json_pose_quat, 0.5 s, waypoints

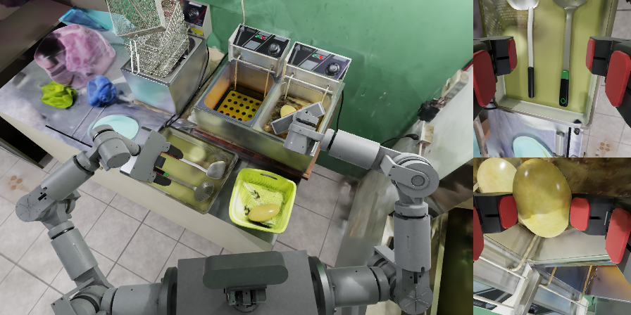R 675 -256 267, 58 -11 -81, -21 94 -28, 46. L 515 270 190, 21 -20 -96, -82 50 -29, 106. Camera -14 12 1239, 47 -2 -88, -7 -100 -2
{"right": {"position": [0.675, -0.256, 0.267], "rotation": [0.291, -0.144, 0.940, -0.105], "gripper": 0.046}, "left": {"position": [0.515, 0.270, 0.190], "rotation": [0.047, -0.478, 0.866, -0.139], "gripper": 0.106}}

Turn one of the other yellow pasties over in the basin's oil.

{"right": {"position": [0.688, -0.261, 0.278], "rotation": [0.223, -0.526, 0.764, -0.298], "gripper": 0.037}}
